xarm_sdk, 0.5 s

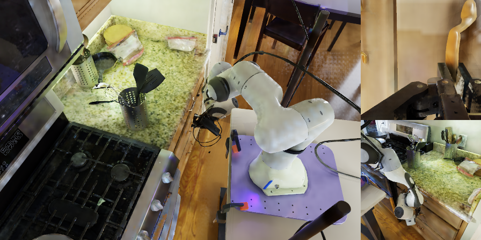R 472 320 -295, 2 62 -78, 16 77 61, 11. Camera -521 274 1079, 60 8 -80, 13 -99 0
arm.set_servo_cartesian([471.9, 320.5, -295.0, 141.9, -4.5, 172.2])
arm.set_gripper_position(110)

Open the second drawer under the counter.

arm.set_servo_cartesian([449.5, 211.6, -294.3, 148.3, -4.8, 171.6])
arm.set_gripper_position(3)
